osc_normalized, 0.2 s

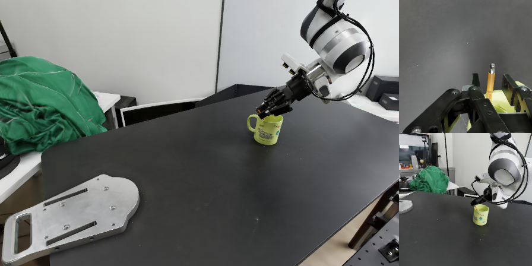R 582 -165 118, 40 63 -67, 84 -54 0, 33. Camera 130 381 474, 69 -46 -55, -53 -84 3

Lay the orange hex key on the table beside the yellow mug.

[0.002, -0.001, -0.001, 0.000, 0.000, 0.000, 0.25]
